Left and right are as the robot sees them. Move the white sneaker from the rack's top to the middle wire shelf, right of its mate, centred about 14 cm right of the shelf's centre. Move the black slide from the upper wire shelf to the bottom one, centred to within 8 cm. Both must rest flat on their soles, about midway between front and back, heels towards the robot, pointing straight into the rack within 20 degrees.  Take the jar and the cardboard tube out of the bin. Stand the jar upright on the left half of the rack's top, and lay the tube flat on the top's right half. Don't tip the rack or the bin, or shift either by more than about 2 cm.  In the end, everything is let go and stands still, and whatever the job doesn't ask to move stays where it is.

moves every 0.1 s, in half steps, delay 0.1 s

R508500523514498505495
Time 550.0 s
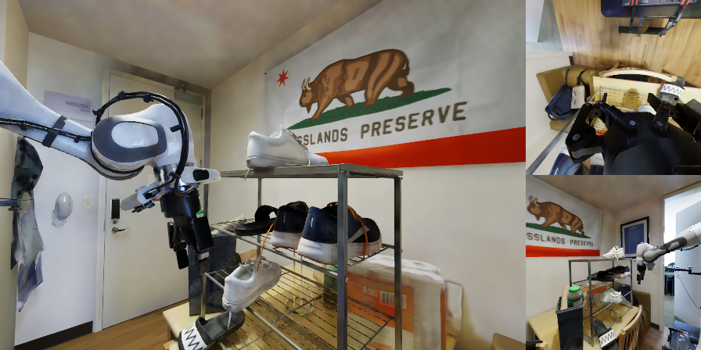C499 R464551360521597492434520573088e351469299

R516502548530498511495
R525502568543496516492
R536500578548494519500
R540498581550492519492
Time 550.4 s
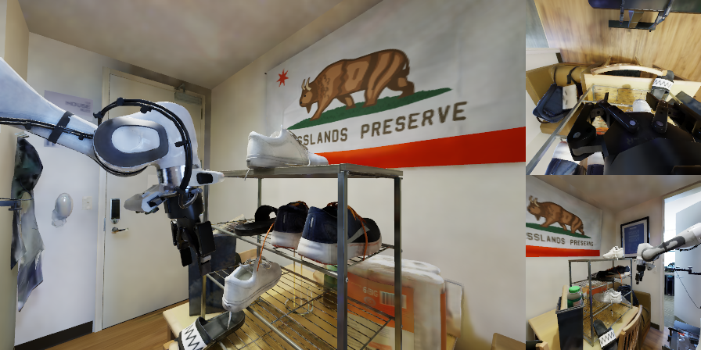C499 R464552366515599506434506575081e353469299

R541496585549492517500
R542494587549494517491
R542492587549494515495
R540486587548496513491
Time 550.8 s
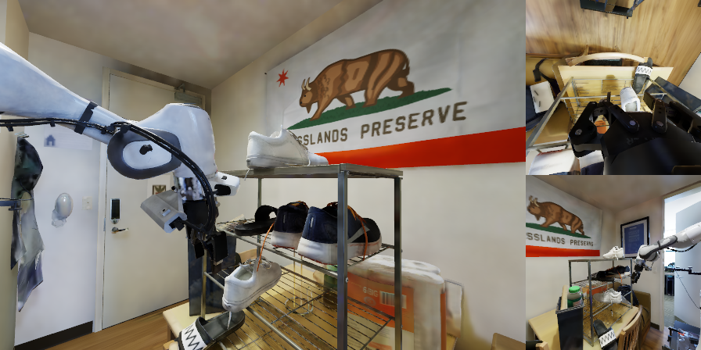C499 R468552377505595531433480571072e360468301

R539484585550500510500
R535478582549504508491
R532472579551506506495
R526466574550510504493
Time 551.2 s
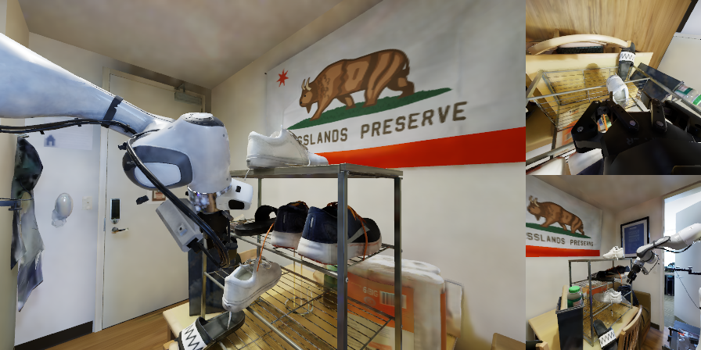C499 R471551389499584555436457564063e367468303

R523460570550514502500
R518456566547520499494
R510454559545522499500
R501452553543526498494
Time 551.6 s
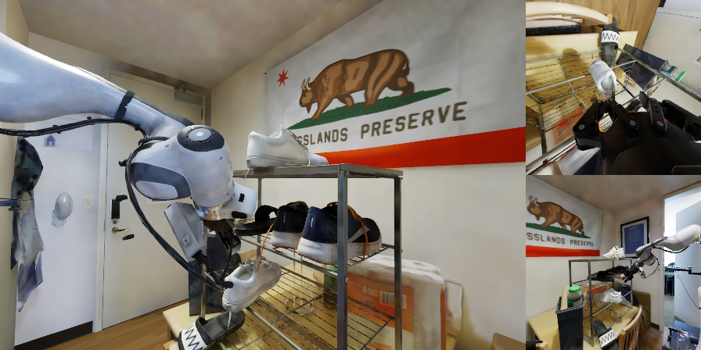C499 R474545400502567574442440556056e369468304

R495448547542530496500
R490442544542532494493
R485438541542534494500
R489438546538536495493
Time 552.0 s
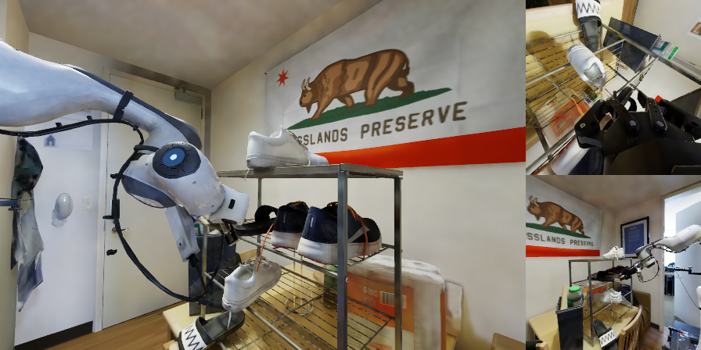C499 R476539409515549586450429550049e368468303

R494440551536536495500
R507448562528536495494
R521456567521534495500
R531462567515530494500
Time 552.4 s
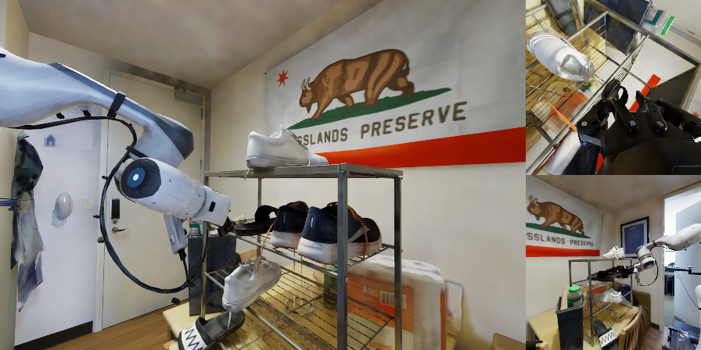C499 R475531417532533589459420544042e366468303

R543472566507526496500
R547484558501522498500
R548490552499518496500
R542492545497516497500
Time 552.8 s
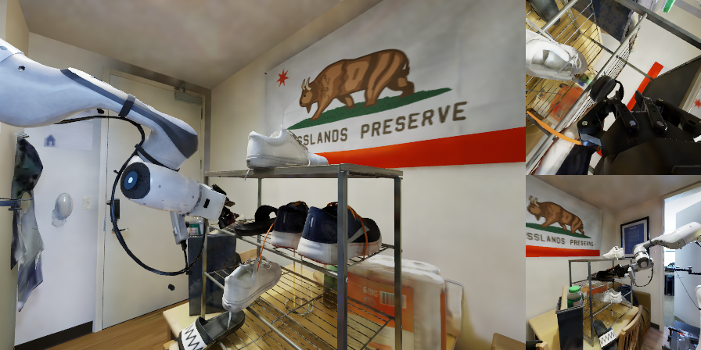C499 R478527425543528586464418544040e368468308

R536492537497512497500
R530490530497510497500
R527490526499510496500
R524490523499510496500
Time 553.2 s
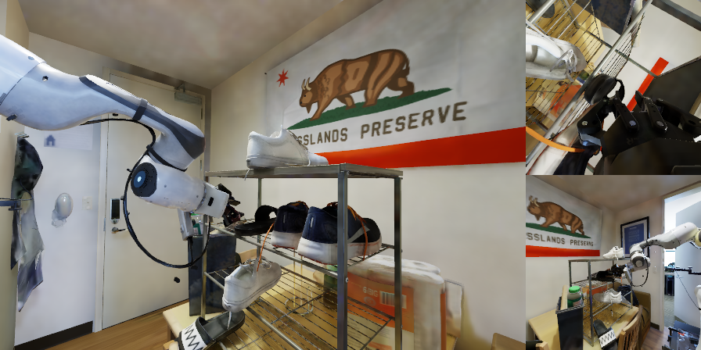C499 R481527430547528584466418547040e371468314

R522490523500508498500
R522490523498508499500
R519492518498506499500
R515492513498506499500
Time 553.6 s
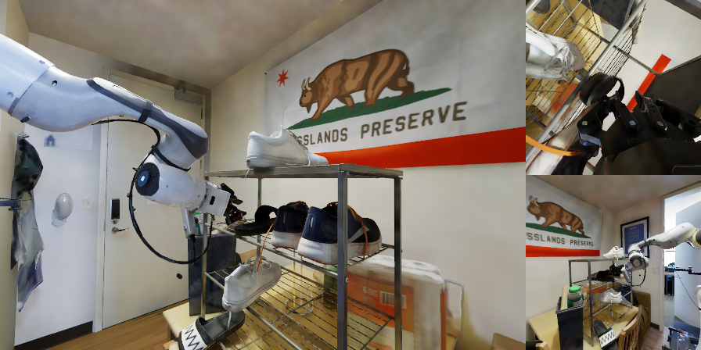C499 R483526433550528582467418547040e372469317

R512494507
R510494506
R507494504
R507494504
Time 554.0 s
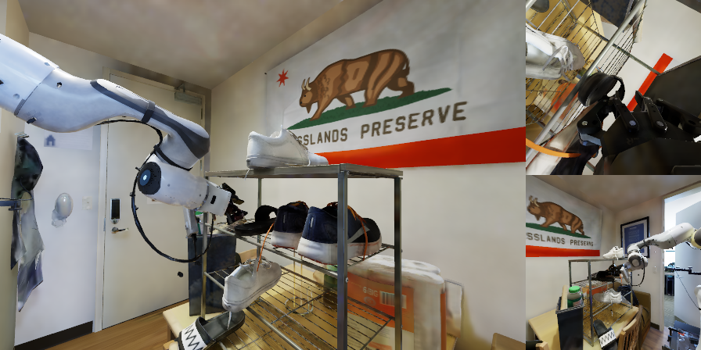C499 R484526434550528582468418548040e373469318

R507494504
R505496503
R503498503
hold
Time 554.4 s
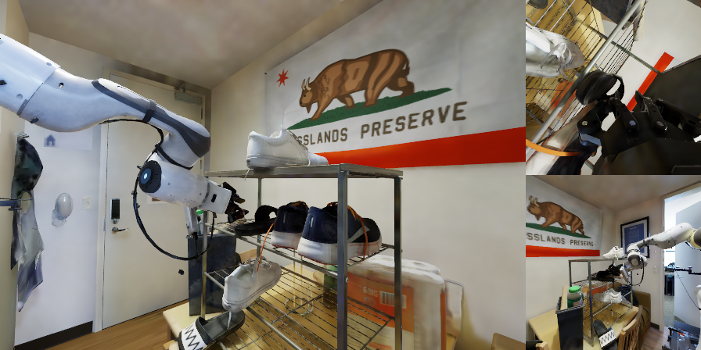C499 R485525434552528581468419549040e373469319

hold
hold
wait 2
R519508520502500500500
R539516540504502499500
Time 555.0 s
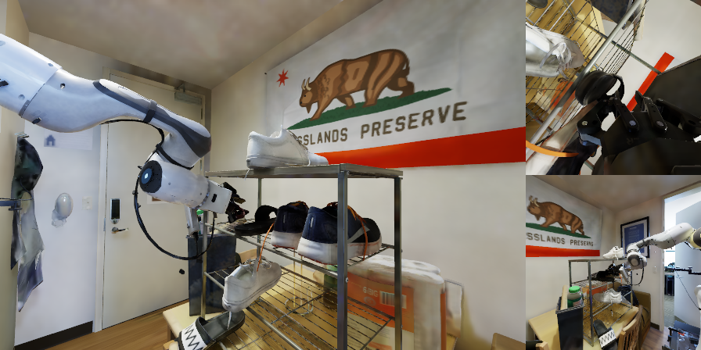C499 R485525434552528581468419549040e374469320

R542518543
R551522556
R555520563
R557514566
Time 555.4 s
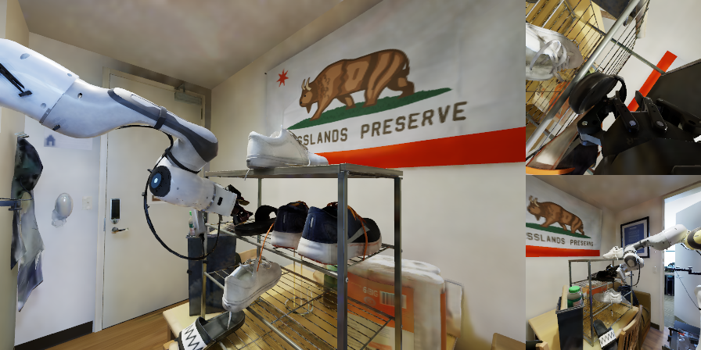C499 R489528440553528580469419549040e377471326

R555510563
R543506549506500501500
R534504539506500501500
R530500532506500501500
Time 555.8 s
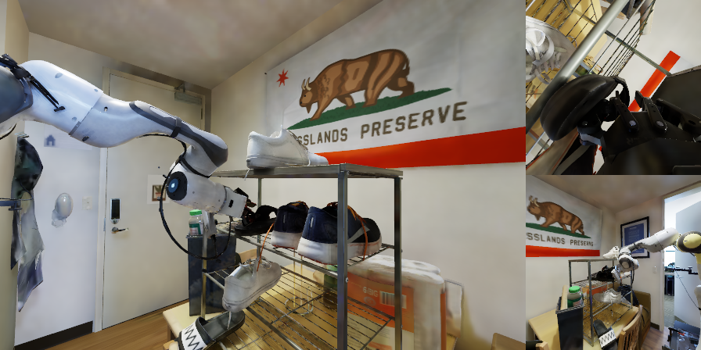C499 R495530448553528580467420550040e382474334

R522496521506498501500
R516494515506498501500
R512494507507498502500
R509492504507498502500
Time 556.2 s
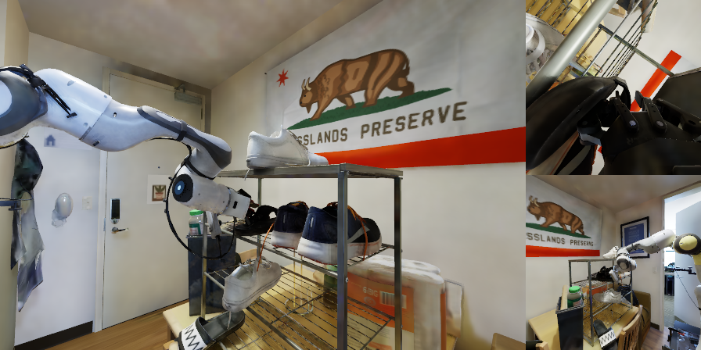C499 R497531451553528580467420550040e384476337

R509492502507498502460
R508494500505498503460
R506496501504498501462
R504498499502498501472
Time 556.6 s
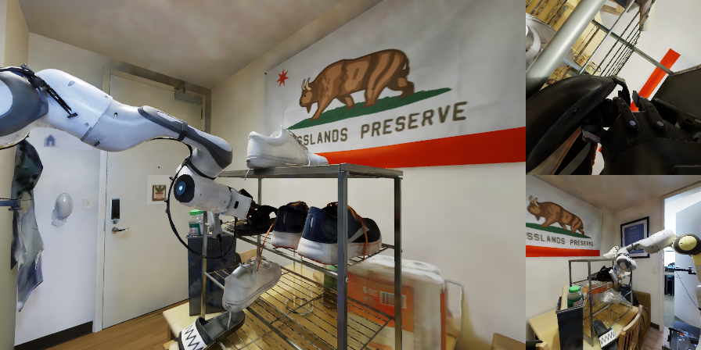C499 R498530451553526581468418548024e385476337

R500500502500498500481
R498504499498500500490
R498506499498500500492
R498506499498500500493
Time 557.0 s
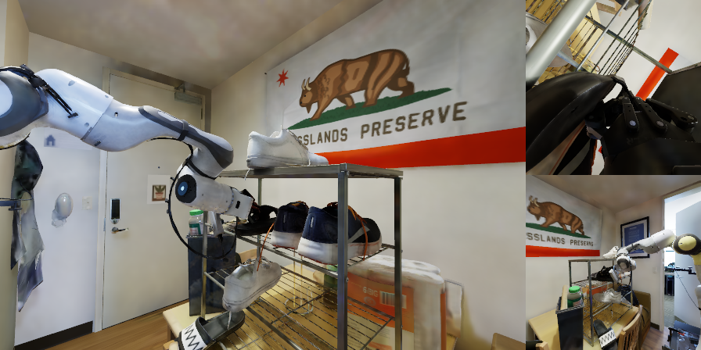C499 R499529451553525581467418547007e385476337

R498506499498500500493
R498506499
R498506499
R498506499
R498506499
R487488489
R478472479
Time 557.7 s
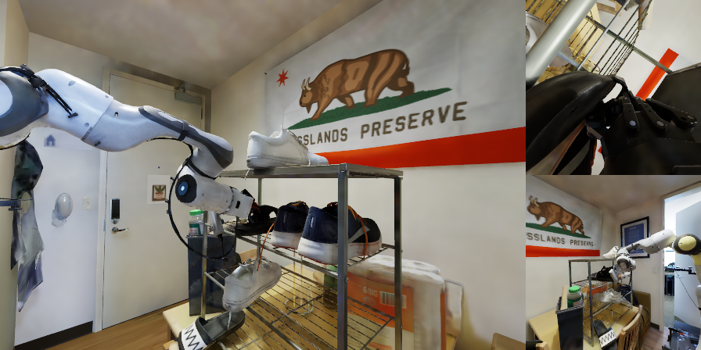C499 R499529451553525581467418547007e385476337

R478472479
R479472481
R483474481
R486474485
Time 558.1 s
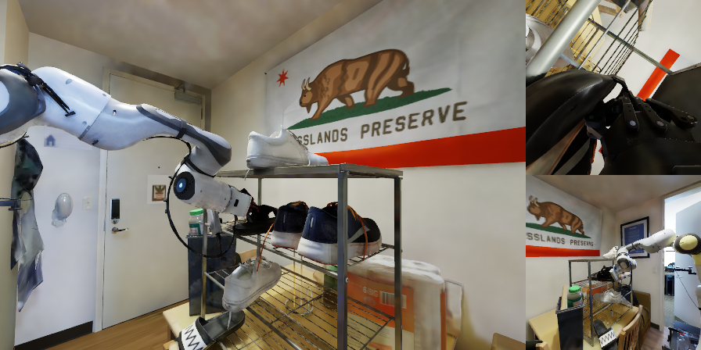C499 R498529451553527581468418548006e384475336

R488474486
R488476486
R489476488
R492480492
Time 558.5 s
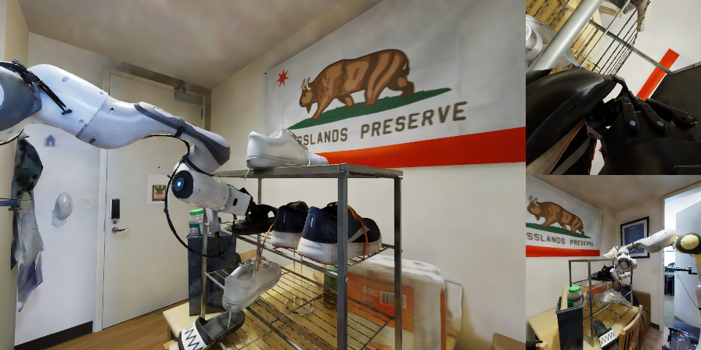C499 R497528450553527581468418548006e383475335

R495488495
R498496500
R500502502
R501506506
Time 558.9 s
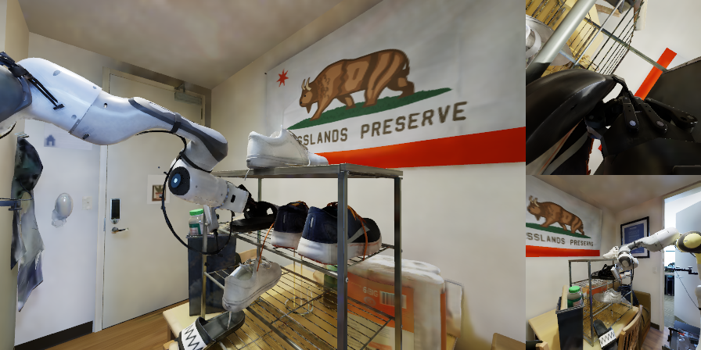C499 R496525448553526581468418547006e382474333

R503504505
R503502505
R505502505
R505502505
R505502505
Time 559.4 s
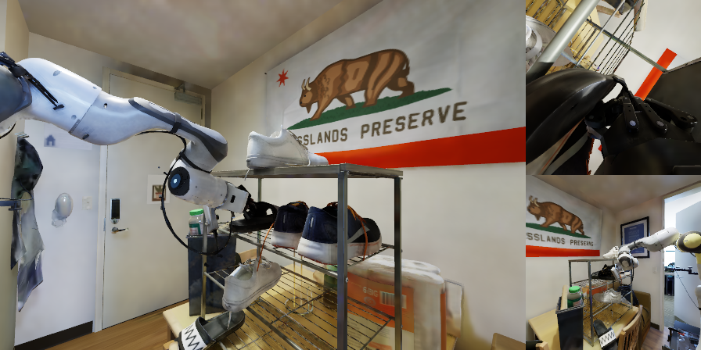C499 R496526448553526581468418547006e382474333

R505502505
R505500503
R505498503
R505496503
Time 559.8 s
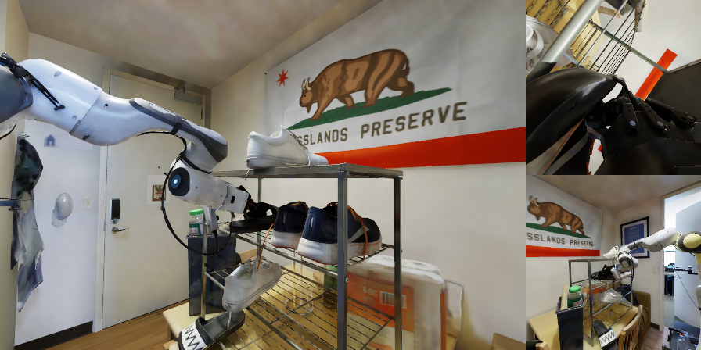C499 R495526448552527581468418548007e382474333

R505496503
R505496503
hold
hold
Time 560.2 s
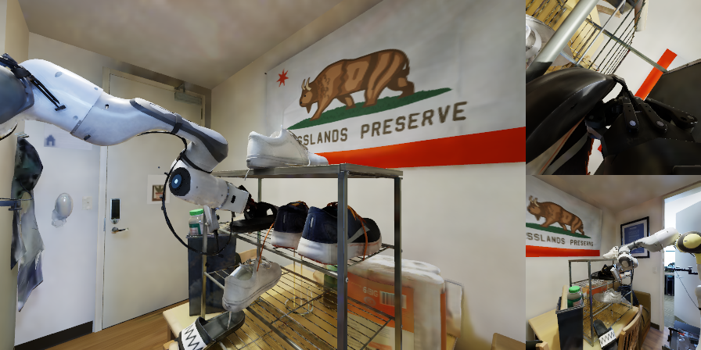C499 R496526449553526581467418548006e382474334

hold
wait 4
R476492479494498493494
R455486460488494486494
R434478440483492480494
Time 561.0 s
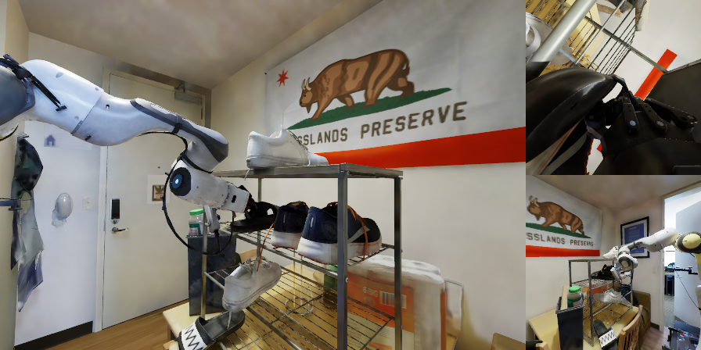C499 R496526449553526581466420548006e382474333

R433478438486492483494
R423476428485492481494
R417476422483492481494
R410480417481490480494
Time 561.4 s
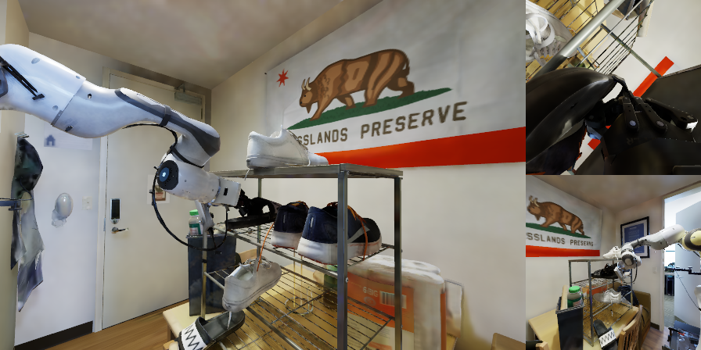C499 R490522443553527580457427553006e378471327

R419484431484492483494
R416486428486492485494
R414490424486492487494
R410492417487494489494
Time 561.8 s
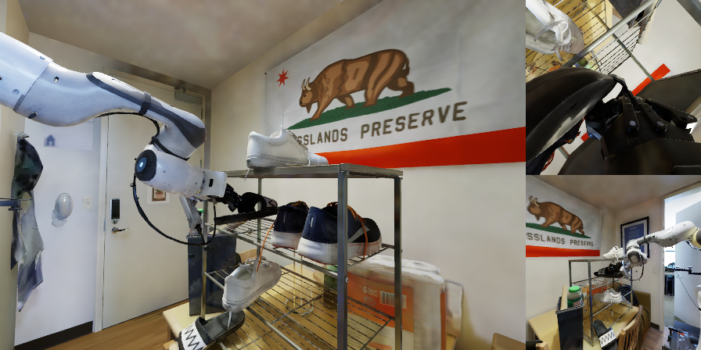C499 R482519434553529580450435557006e371469317

R423494428489494490494
R420492425492496492494
R420494419494496493494
R416498411493498496494
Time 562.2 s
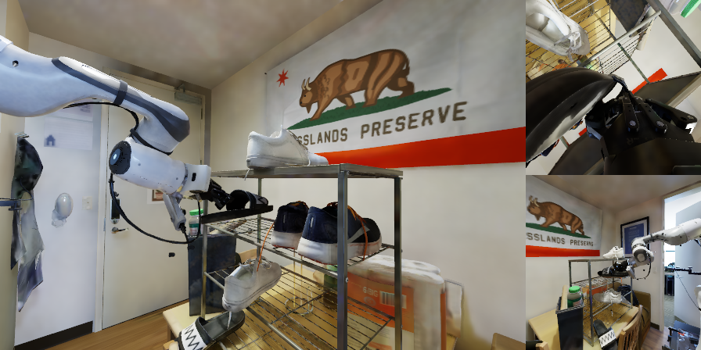C499 R473517426553530579447439559006e365468307

R428498423495498495494
R427498421498498499494
R424500418
R418504411499500502494
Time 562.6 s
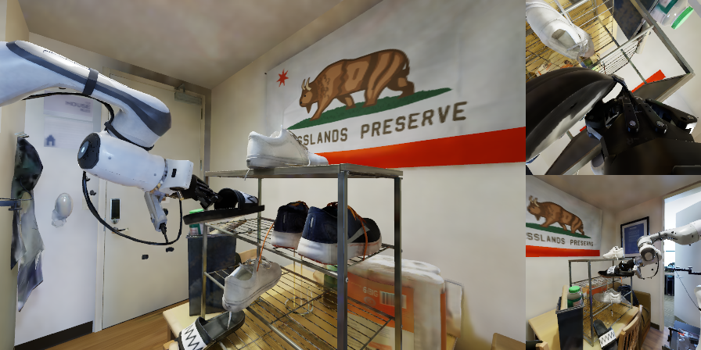C499 R465516416554531578446441560006e359469296

R428504425
R426506424501502504494
R427510419501502506494
R423514412499504506494
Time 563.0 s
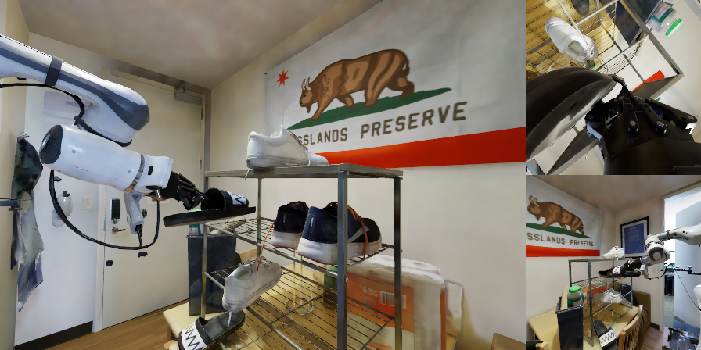C499 R458516407555532577448441562006e353472285

R433512428
R436520425499502506494
R439530420498504507494
R440540414494506510494
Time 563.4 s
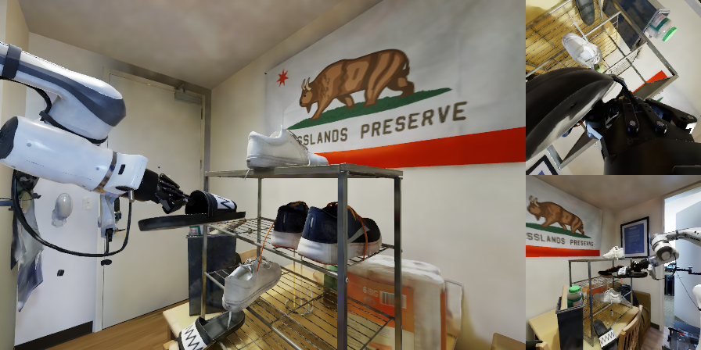C499 R450518397556535575452440564007e350477274

R448534430496504507494
R455544433496504507494
R463556433492506508494
R465572426488510509494
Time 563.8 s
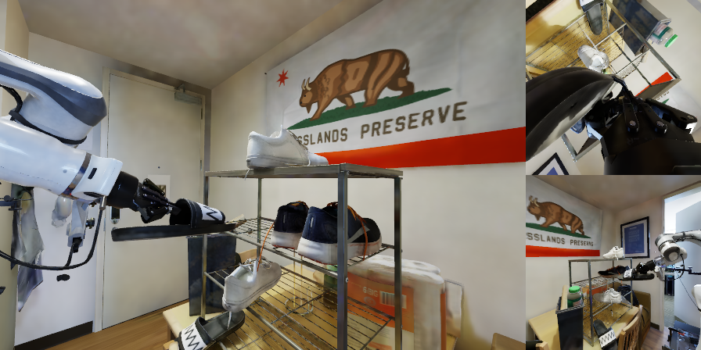C499 R444523387556540572457440567007e351483264

R471560441490508509494
R477566448490508509494
R483574449488508509493e477512491
R487588446484510512493e474504502
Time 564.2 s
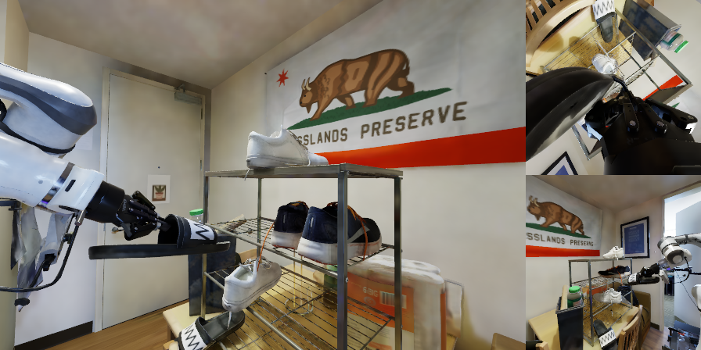C499 R442531379558547567462442572007e350486260

R491574453488510509493
R503578454486510510493
R510586458486508510493
R515598461484508512493
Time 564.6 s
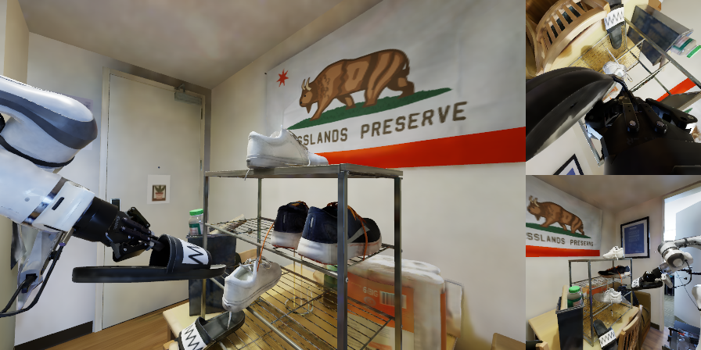C499 R441541374558553562469444577007e348485261

R513584470488506509493
R521586476488504509493
R528588479490502509493
R534598479488502511493
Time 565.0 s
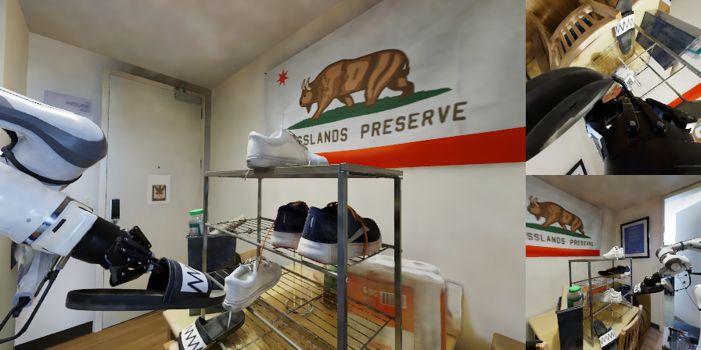C499 R444553370556559558475446580007e349482265

R530582480490502509493
R535584485490500509493
R541586490492498508493
R548592492492498510493
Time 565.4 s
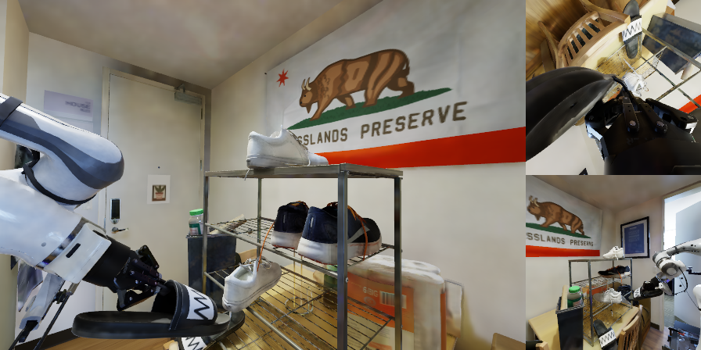C499 R448564369553564556478447582007e352478272

R541578490494500508493
R546578493494498510493
R551578498494498510493e561468580
R558584502496498509493
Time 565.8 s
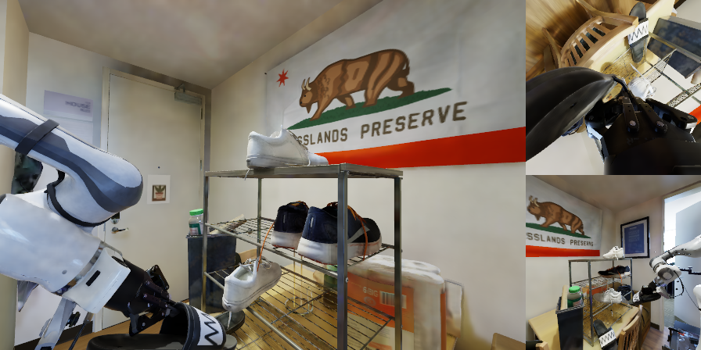C499 R453575369549567556480446582007e357473281

R547570505496498509493
R548572511496498509494e564478591
R551576516496496509494
R557580521498496511494
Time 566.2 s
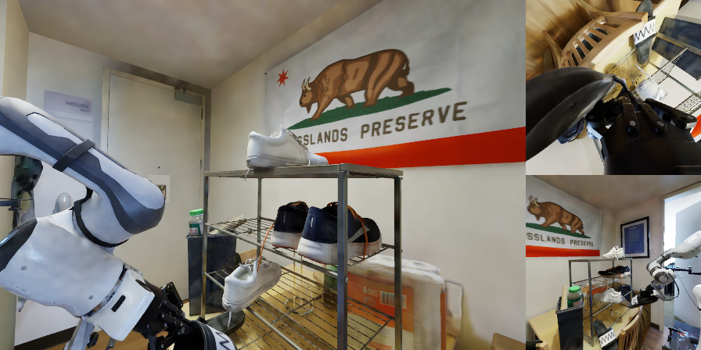C499 R461584369545569557480446582006e366470291

R545570516498498509494
R548570521498498509494
R553570530500498508494
R560574537504496507494
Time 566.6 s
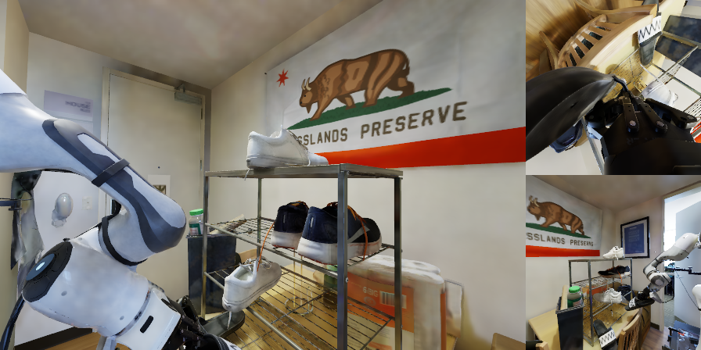C499 R468593372542569559480444580006e374469304

R550564527502498508494
R551566531501496504494
R555566538503494503494
R561566547504492501494
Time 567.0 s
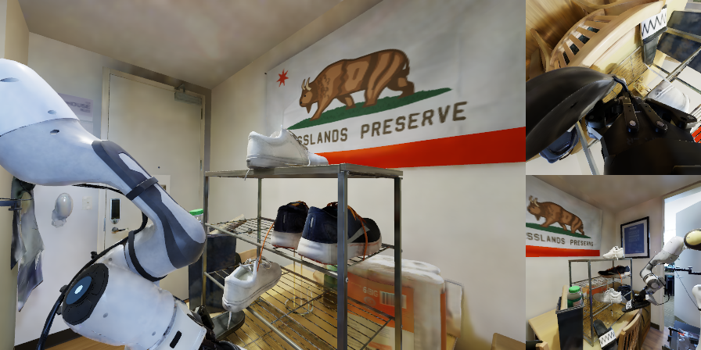C499 R475600378539568562478442578006e381471320

R552556535
R553554540503492495494
R555550548503488487494
R553542549502486485494
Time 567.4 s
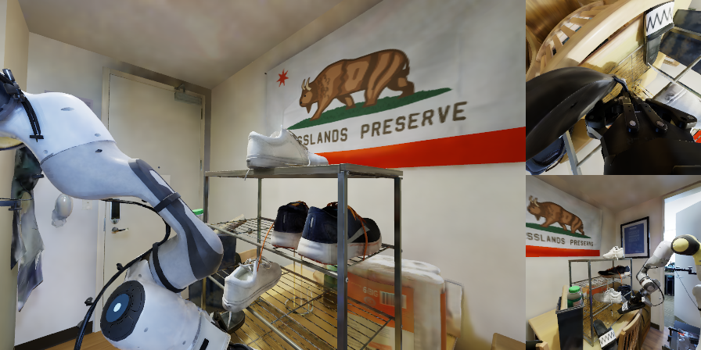C499 R482607385536567565472441576006e387476334

R555540555501480477494
R555538563499474469494
R554532569499470463494
R554532569499468461494
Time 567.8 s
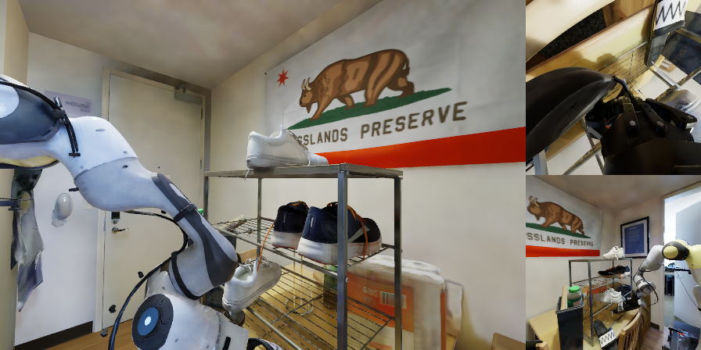C499 R490611394535562570455446571006e392482344

R552530570499466461494
R554528569498466459494
R554530567503474462494
R554532567508482467494
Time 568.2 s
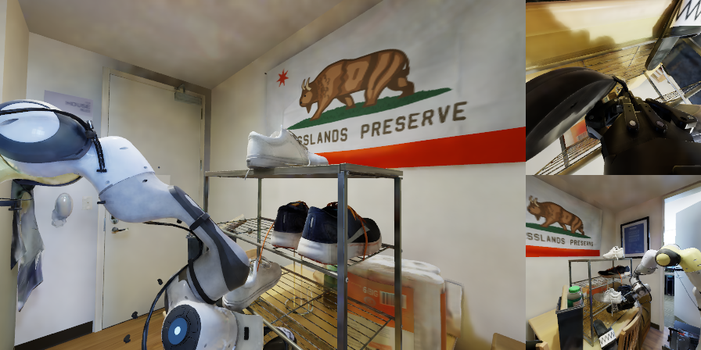C499 R496614406533557575433458561006e397490353

R548534560519496475494
R542536555524506482494
R541538550529512485494
R540536544532516488494e549558517
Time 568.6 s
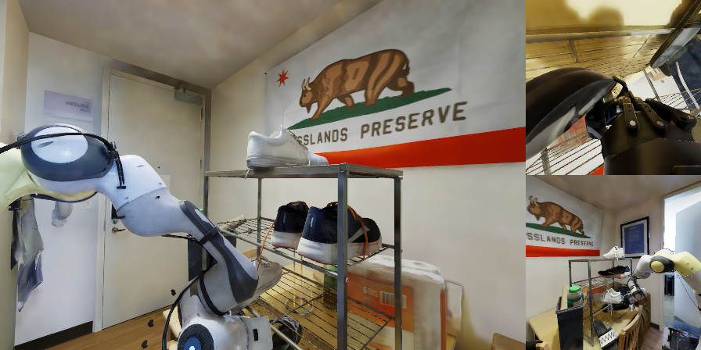C499 R502617416536547581425463555006e401498359

R543532541535522493494e550556510
R546528536537526499494
R546522528538530511494
R546516520536532520494
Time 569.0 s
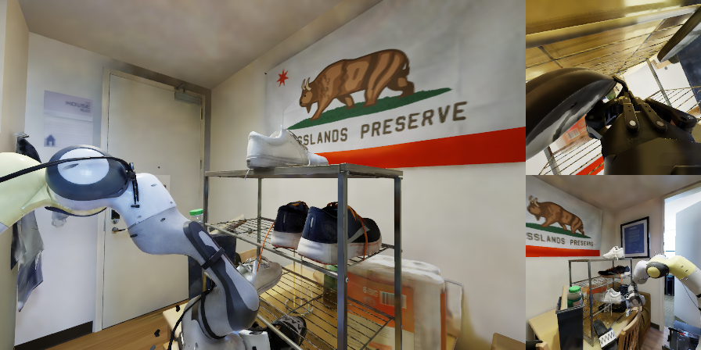C499 R506622423544533584429456555006e407506363

R544508510536532530494
R542502504536532537494e541508467
R541502498533532541494e542502461
R542502494531534544494
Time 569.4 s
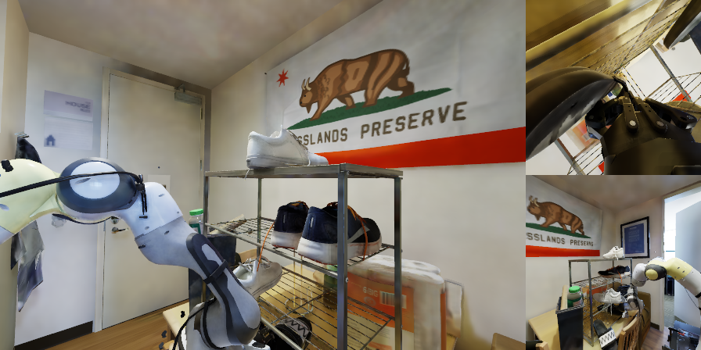C499 R510625427551527582443439555006e411510363

R537504493526530537494
R528506497521524528494
R521510501516518523494e527506475
R517516502515516519494e529510474
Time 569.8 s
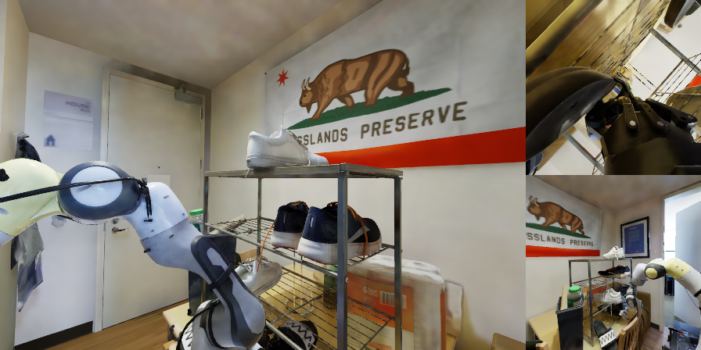C499 R515625427555526579460425553006e415511359

R520516499513516518494
R521514495512516516494
R517510494509512512494
R511506495506510509494e517502484
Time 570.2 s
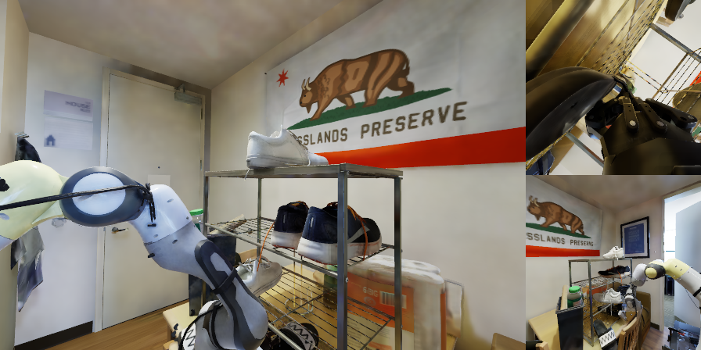C499 R516627428556526578466420550006e418512357

R509504494506508507494
R506502492504508507494
R506500492503508505494
R504502493503508505494
